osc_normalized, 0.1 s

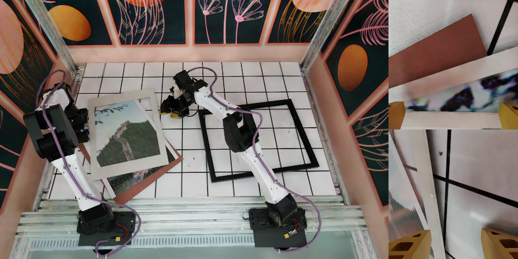R 447 103 25, 1 63 -77, 10 -77 -63, 42. L 369 450 22, -1 -2 -100, 98 21 -2, 79. Camera -165 1 948, 50 -1 -87, -2 -100 0

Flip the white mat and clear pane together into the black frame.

[-0.004, -0.002, -0.014, -0.003, 0.004, 0.000, 0.11, 0.001, 0.002, -0.003, 0.000, 0.000, 0.000, -0.73]
